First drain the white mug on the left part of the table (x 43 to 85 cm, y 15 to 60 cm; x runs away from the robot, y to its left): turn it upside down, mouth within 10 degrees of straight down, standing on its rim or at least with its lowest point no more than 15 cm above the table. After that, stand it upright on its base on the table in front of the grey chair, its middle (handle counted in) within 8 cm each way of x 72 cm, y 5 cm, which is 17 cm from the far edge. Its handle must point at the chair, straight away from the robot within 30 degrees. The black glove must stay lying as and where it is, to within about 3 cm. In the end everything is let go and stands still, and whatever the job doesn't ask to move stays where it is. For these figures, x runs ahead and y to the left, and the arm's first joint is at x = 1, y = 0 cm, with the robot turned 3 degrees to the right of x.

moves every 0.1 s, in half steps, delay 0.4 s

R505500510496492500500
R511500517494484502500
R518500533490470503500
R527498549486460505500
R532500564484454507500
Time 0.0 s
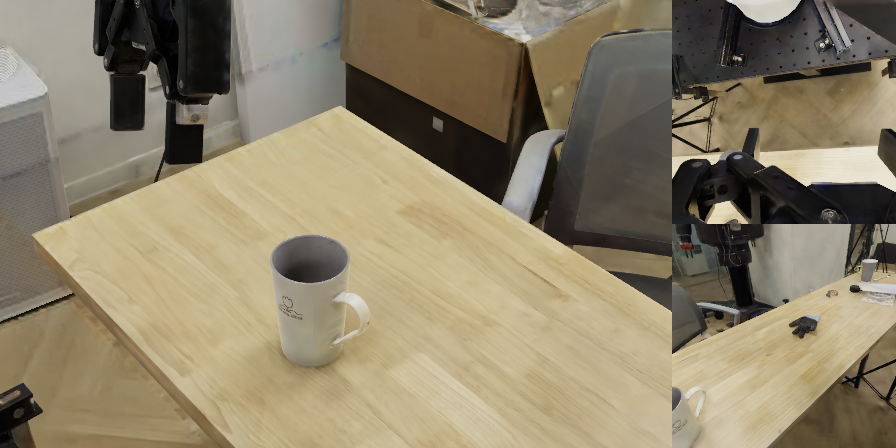C536 R469590385492594466450526582084e410495313

R534504574482450509500
R535508582480450509500
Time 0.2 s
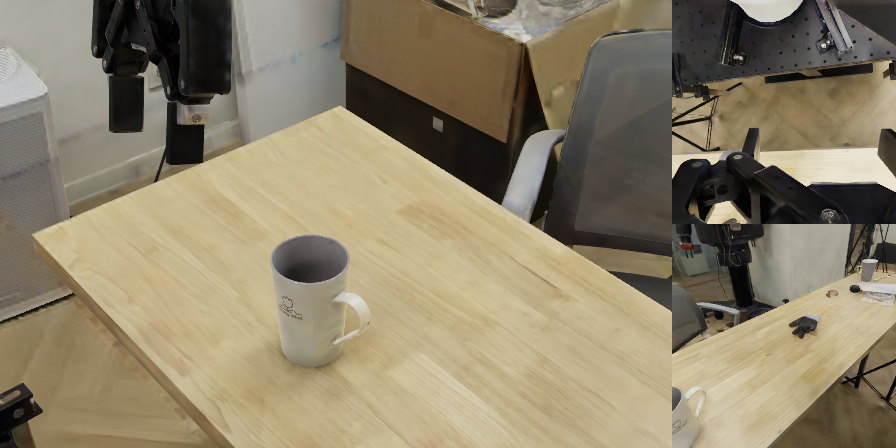C536 R470590385493593464447527580084e411495314

R535510586478448509500
R533514590478448509500
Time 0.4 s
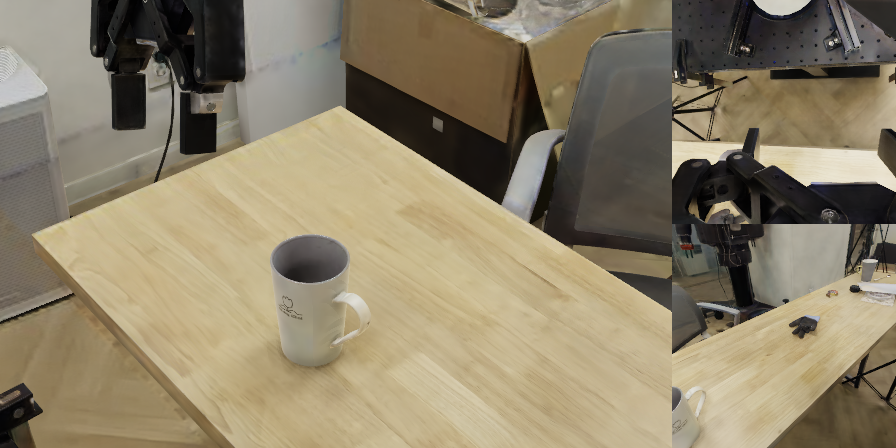C536 R472590388497592460437529572084e415493318

R531516592479448511500
R527520593477450509500
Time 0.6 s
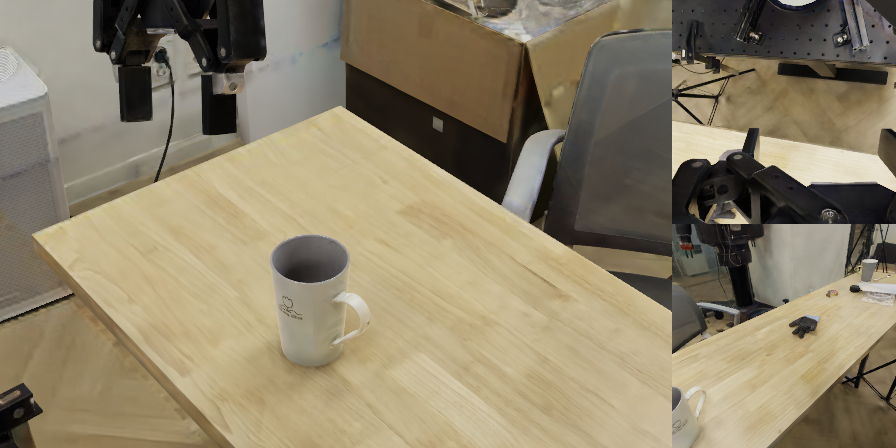C536 R474590393501590456429531563084e420491323

R525522593475450509500
R519528591475450509500
